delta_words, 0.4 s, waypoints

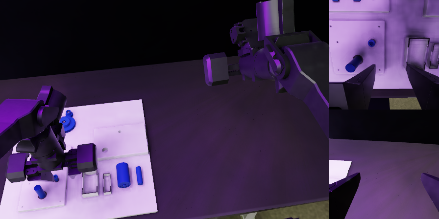R 159 425 514, -18 63 76, 97 1 22, 85. L -244 627 344, -1 100 6, 99 0 16, 44. Camera 706, 0 75 67, 100 0 0

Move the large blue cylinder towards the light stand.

R right 0 L right 138 down 17 away 35 tipnear 3 ccw 2 tipright 1 open 1
